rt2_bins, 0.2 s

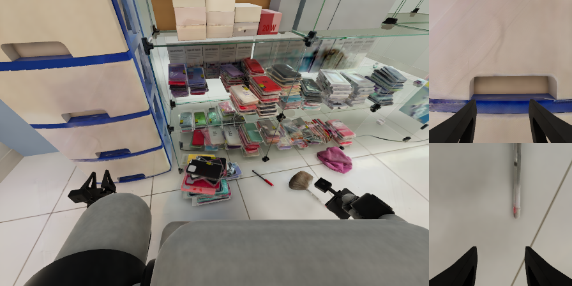R 311 -427 101, 31 -19 -93, 54 -77 34, 39. L 386 501 224, 92 19 34, 20 -98 0, 44. Base. Camera 66 60 727, 69 0 -72, 0 -100 0

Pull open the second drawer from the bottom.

0 128 128 128 128 128 128 143 128 128 128 128 128 128 128 135 128 127
